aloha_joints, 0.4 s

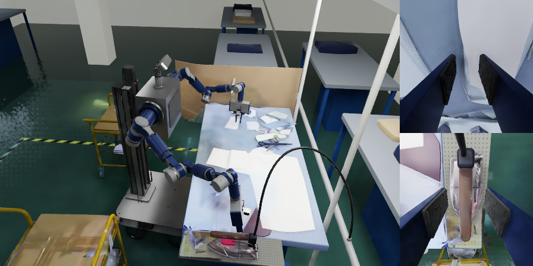R joints -27 58 110 -45 2 105 -43, 631 -620 177, 17 2 -98, 12 -99 0, 47. L joints -117 -59 111 -96 -39 110 73, 499 497 30, -1 0 -100, -100 9 1, 28. Torso joints 507. Base. Head 6 52. Camera 654 -1522 1284, -19 80 -56, 97 22 0
[-2.038, -1.034, 1.937, -1.683, -0.674, 1.927, 1.269, 0.33, -0.466, 1.017, 1.921, -0.789, 0.043, 1.840, -0.757, 0.55, 0.507, 0.000, 0.000, 0.000, 0.104, 0.907]

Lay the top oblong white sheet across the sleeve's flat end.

[-2.028, -1.034, 1.931, -1.677, -0.671, 1.901, 1.275, 0.33, -0.466, 1.017, 1.921, -0.789, 0.043, 1.840, -0.757, 0.54, 0.507, 0.000, 0.000, 0.000, 0.103, 0.906]
